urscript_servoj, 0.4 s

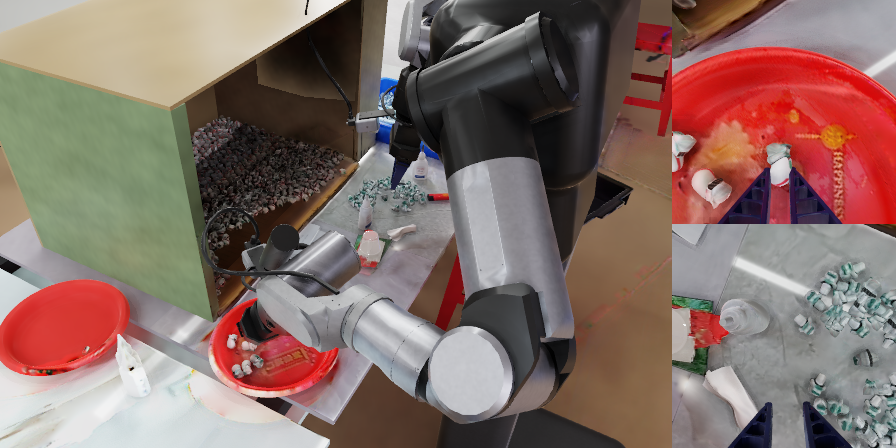R joints 76 -159 -58 -141 -46 46 6, 237 -134 86, 20 18 -96, 42 -90 -8, 20. L joints 25 43 -1 -128 46 53 106, 260 271 23, 48 -30 -82, -52 -85 0, 13. Camera -149 772 747, 39 -68 -62, -87 -50 0
servoj([1.3180, -2.7772, -1.0100, -2.4625, -0.7970, 0.8107, 0.0985]) # right
rq_move(206) # right
servoj([0.4447, 0.7591, -0.0191, -2.2314, 0.7952, 0.9235, 1.8573]) # left
rq_move(224) # left

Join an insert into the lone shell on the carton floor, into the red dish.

servoj([1.3726, -2.8211, -1.0518, -2.4385, -0.8415, 0.9050, 0.2801]) # right
rq_move(255) # left
